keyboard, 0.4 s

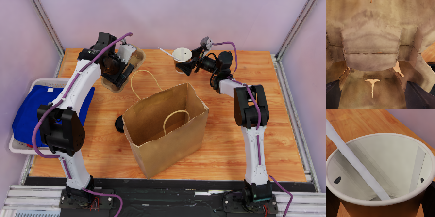R 86 813 745, -89 -10 45, 44 11 89, 79. L -194 777 609, 18 85 50, 80 17 -57, 63. Camera 959, 0 86 51, 100 0 0

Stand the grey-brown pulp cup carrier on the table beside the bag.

R> x1 L> d24 f39 w15 k7 j1 z6
